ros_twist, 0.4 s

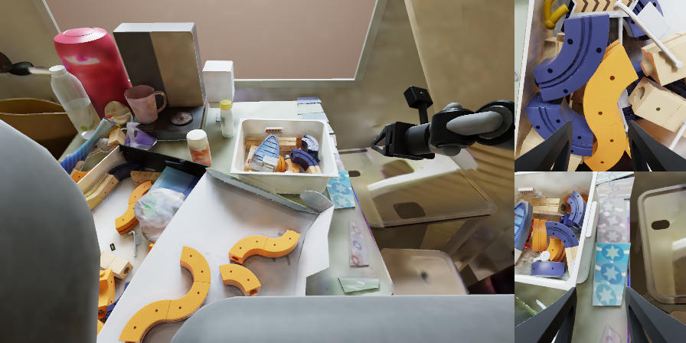R 522 -241 224, 66 24 -71, 10 -97 -24, 41. L 304 554 110, 4 -2 -100, -1 -100 1, 45. Base. Camera 63 62 608, 70 -1 -71, -1 -100 1

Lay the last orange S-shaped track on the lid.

right_twist: {linear: {x: 0.000, y: 0.000, z: 0.000}, angular: {x: 0.00, y: 0.00, z: 0.00}}
right_gripper: {position: 0.042}
left_twist: {linear: {x: -0.003, y: -0.002, z: -0.055}, angular: {x: -0.01, y: 0.02, z: 0.00}}
left_gripper: {position: 0.045}
cmd_vel: {linear: {x: 0.000, y: 0.000}, angular: {z: 0.000}}
